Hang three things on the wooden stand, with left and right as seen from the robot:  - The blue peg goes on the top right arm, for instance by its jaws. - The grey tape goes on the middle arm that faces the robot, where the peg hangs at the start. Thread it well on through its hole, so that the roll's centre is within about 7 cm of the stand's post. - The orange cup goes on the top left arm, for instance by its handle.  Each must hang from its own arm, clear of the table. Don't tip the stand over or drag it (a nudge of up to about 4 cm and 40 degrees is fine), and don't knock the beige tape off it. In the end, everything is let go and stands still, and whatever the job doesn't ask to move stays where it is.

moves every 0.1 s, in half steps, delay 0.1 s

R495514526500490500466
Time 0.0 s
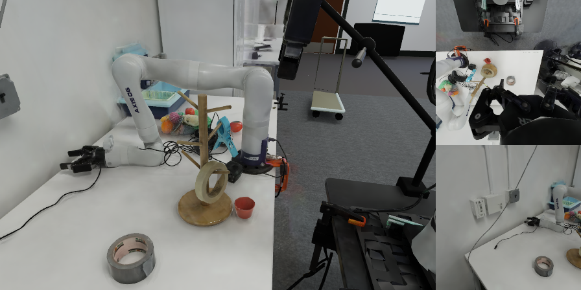C529 R525528342487599503479500402087e653461331

R489528553500480500466
R484540576500472500467
R487534564500476500477
R487536567502474499486
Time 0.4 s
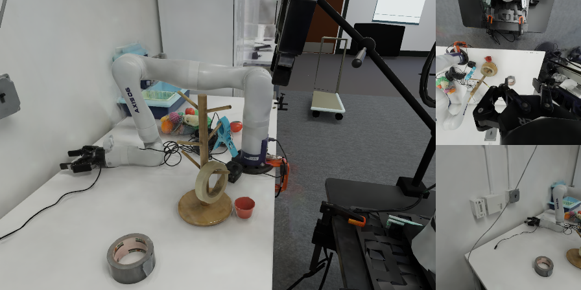C529 R523532350488599501487499401057e651460333

R485536571502470499495
R483540582503466500500
R482542590502464499500
R482542593502464499500
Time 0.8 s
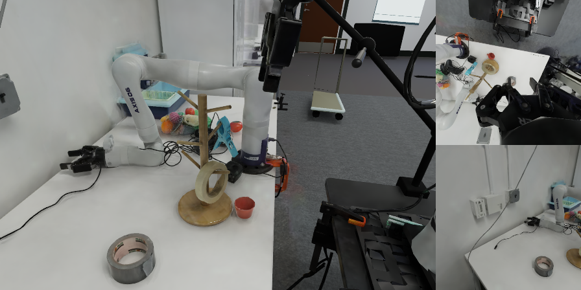C529 R521537361488599500501500400052e646458336

R480540594502464499500
R478534595499462496500
R477526597500462493500
R476520595498462491500
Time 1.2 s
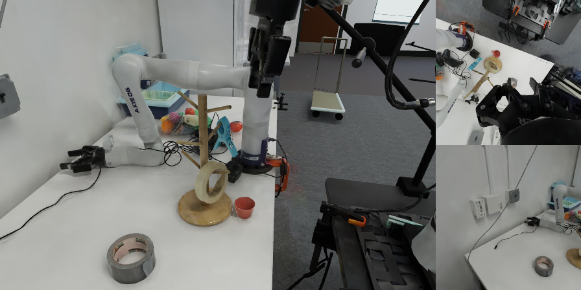C529 R520544374490599497518498402052e639455340

R472518597497462490500
R473516599498462487500
R476514595497464485500
R477518594497462485500
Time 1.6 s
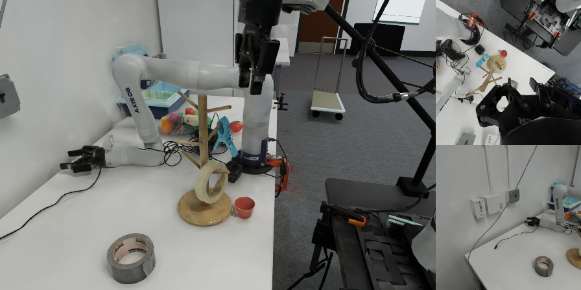C529 R518547388495600494534496406052e628453344

R476524592497462485500
R477526587496464488500
R476534582495464494500
R474540579496464501500
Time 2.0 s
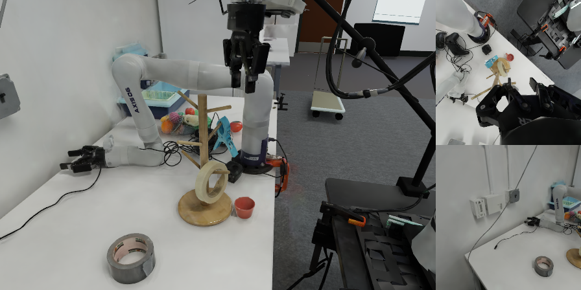C529 R516552402501600494550494413052e616453348

R472546577496466505500
R470552577499466508500
R470558577498466511500
R472556573498468511500
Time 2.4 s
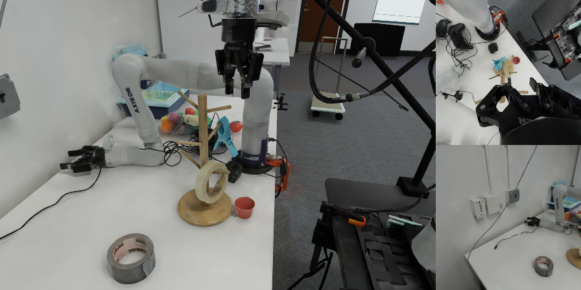C529 R513560412500600492564494423052e606454351

R475542558500476510500
R479536553500480507500
R479528545500482507500
R481524541500484507500
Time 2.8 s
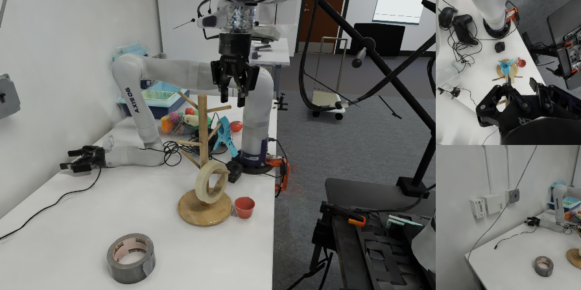C529 R512567420498600492572496430052e598456353

R481520539500486507500
R483518535500488507500
R485514531500488507500
R487510527500490507500
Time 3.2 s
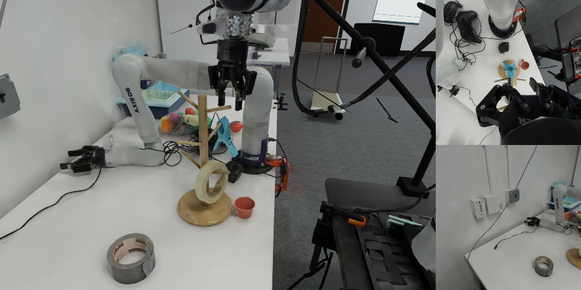C529 R510571423497600492576497435052e594457354

R489508525499492506500
R488508524499492506500
R488508524499492506500
R488506521499494506500
